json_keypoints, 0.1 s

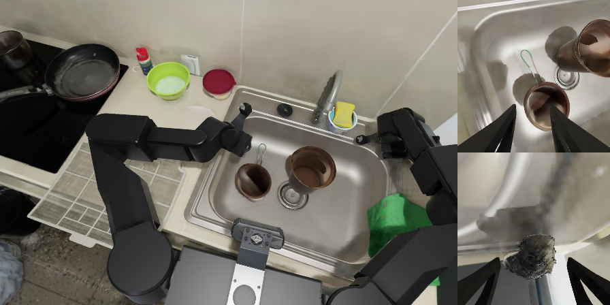R 677 -421 45, 20 -57 -80, 98 11 17, 76. L 512 81 125, 35 -38 -85, -41 -89 22, 39. Base. Camera 99 28 860, 45 11 -88, 24 -97 0
{"right": {"points": [653.1, -352.8, 140.5, 630.0, -425.9, 36.5, 723.8, -415.8, 52.6]}, "left": {"points": [469.2, 126.3, 227.9, 499.8, 54.8, 131.8, 523.7, 106.7, 118.7]}, "base": [0.0, 0.0, 0.000]}

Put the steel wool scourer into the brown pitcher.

{"right": {"points": [653.7, -356.0, 131.1, 630.2, -429.1, 27.3, 723.5, -419.8, 43.3]}, "left": {"points": [469.1, 126.1, 227.8, 499.6, 54.3, 131.8, 523.9, 107.0, 118.6]}, "base": [-0.2, 0.1, -0.001]}
